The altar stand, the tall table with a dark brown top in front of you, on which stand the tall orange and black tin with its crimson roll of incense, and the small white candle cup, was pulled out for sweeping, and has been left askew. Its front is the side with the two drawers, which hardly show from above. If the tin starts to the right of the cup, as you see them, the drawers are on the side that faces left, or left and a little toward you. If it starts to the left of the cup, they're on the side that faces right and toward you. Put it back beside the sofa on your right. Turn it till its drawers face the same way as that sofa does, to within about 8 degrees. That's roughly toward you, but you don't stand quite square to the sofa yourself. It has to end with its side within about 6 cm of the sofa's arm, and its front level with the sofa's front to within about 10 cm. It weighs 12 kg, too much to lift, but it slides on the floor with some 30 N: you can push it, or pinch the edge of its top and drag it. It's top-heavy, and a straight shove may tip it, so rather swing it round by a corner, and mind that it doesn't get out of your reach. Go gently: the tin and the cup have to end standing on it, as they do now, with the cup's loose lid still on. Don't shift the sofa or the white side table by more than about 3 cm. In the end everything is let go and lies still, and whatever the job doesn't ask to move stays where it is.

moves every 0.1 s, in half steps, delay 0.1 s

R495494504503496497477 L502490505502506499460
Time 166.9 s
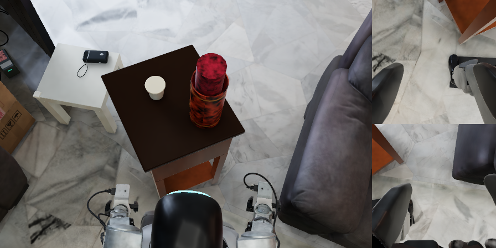C567 R570805307528584546596478481078e548727268 L441813306490590542599513496078e455729272

R492488508503492492477 L503478512504510500460
R491482515506490489487 L508466527508514499460
R494480522505490487500 L510462537510514498460
R493480518505490487500 L510464528510514498468
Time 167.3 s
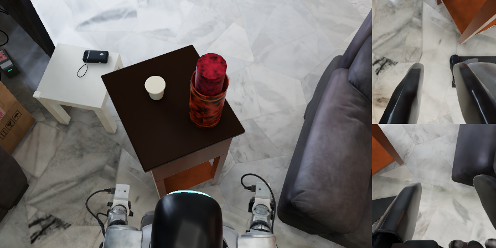C567 R569803307529583548596476484056e546728263 L442810306492589544599514490023e455730264

R495484513503492488500 L505470522508512499486
R494484511505490487500 L503470523508514499500
R492484512505490487500 L503470523506514499500
R492482512505490487500 L504468520506516499500
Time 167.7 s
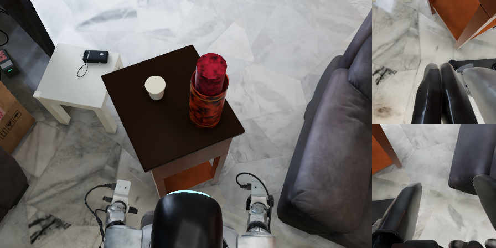C567 R567801309531579552595470489055e545728260 L443805310496587548598513484000e454730259

R493482514505490487500 L504466520509516500500
R493482514504490485500 L504466520509516500500
R494486511503492488500 L503472516507512501500
R493486510506492489500 L503472516506512499500
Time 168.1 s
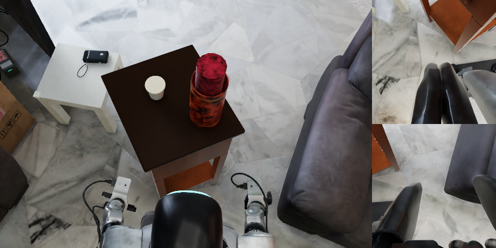C567 R565798312533576556593464494055e544729258 L444800313501585552596514476000e452729257

R493484510506490489500 L503472516506514499500
R492482512507488486500 L503468521509516500500
R489480516507488486500 L503466521509516500500
R489480516506490484500 L504466520509516500500
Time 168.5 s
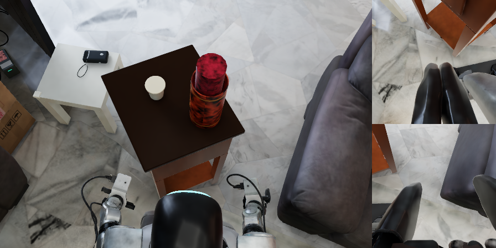C567 R563796313534572561591458499055e544729257 L445796315506583555594514469000e450729256

R493484510504492489500 L502474514506512499500
R495486509504492489500 L502474514506512499500
R493484510505492487500 L503472516506512499500
R492482512506490484500 L504468520509514500500
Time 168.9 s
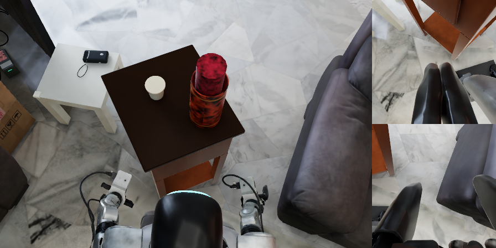C567 R562794315535568564588453502055e543729256 L446792318511581557591514462000e448728255

R490480513507488486500 L504466520509516500500
R489480514507488486500 L502466519509516500500
R489480516507488486500 L503464521509518500500
R489480516506488484500 L504464520510516498500
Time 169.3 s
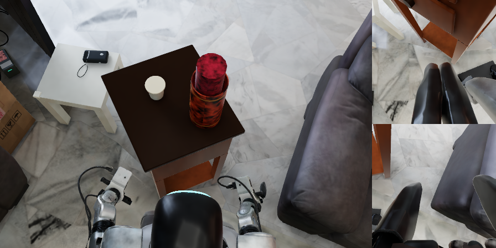C567 R560792317535564569584446507055e543729255 L447787321517579559588516454000e446727255

R489480514506488484500 L505464522510516498500
R490478513508490483500 L506462524510516498500
R490480513507490486500 L503464523511516500500
R490482513507490486500 L507462525513516499500
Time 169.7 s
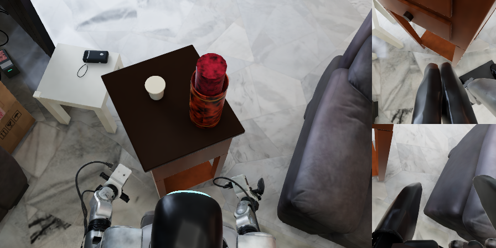C567 R558789319535558573579439510055e542729254 L447782323523577559583517446000e443725256

R489480514507488486500 L507462525513516499500
R490480513508488483500 L506460528512518497500
R489478516508488483500 L506460528512518497500
R492482512507490486500 L504464524510514498500
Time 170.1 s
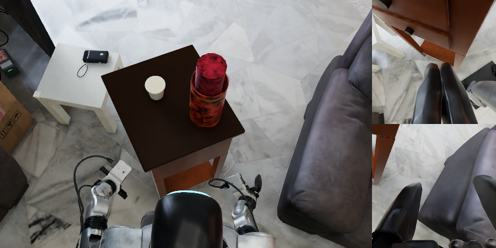C567 R556787321534554577574434513055e542729254 L448778326528574560578519440000e441724257

R491480515507488486500 L503468523510514498500
R492478517508488483500 L504464524510516498500
R490476517508488483500 L505462526512516497500
R490476517508488483500 L504462524512516497500
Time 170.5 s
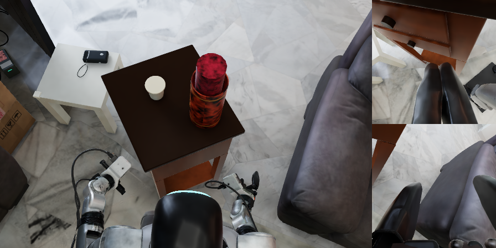C567 R553784323532548581567428517055e542729254 L450773330536571560570522432000e439723259

R491480515507490486500 L503468521510514498500
R490478517508488483500 L500476515508508499500
R487474519511484480500 L498484510
R485472520512482477500 L497486508
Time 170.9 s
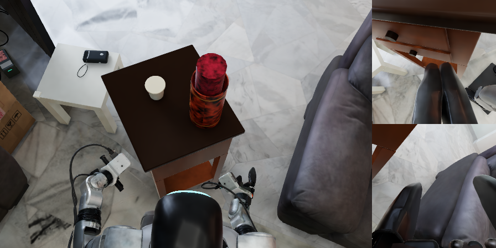C567 R551782325529543585560422519055e543729255 L451770332541569560565524428000e438722261

R489478516508486483500 L495488509
R488478516508488483500 L495488509
R487476519510486483500 L495488509
R484470523513484479500 L495488509
